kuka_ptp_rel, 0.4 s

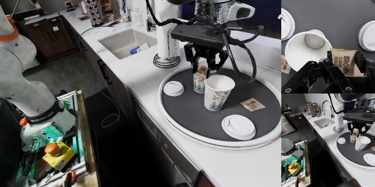R joints -20 16 -1 -110 1 127 -41, 573 -220 148, 0 0 -100, -33 95 0, 46. Camera 253 -518 447, 21 72 -67, 90 -41 -15

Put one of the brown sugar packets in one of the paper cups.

PTP_REL {A1 0.01, A2 0.18, A3 0.00, A4 0.17, A5 -0.05, A6 -0.02, A7 -0.07}
GRIP(59.7)
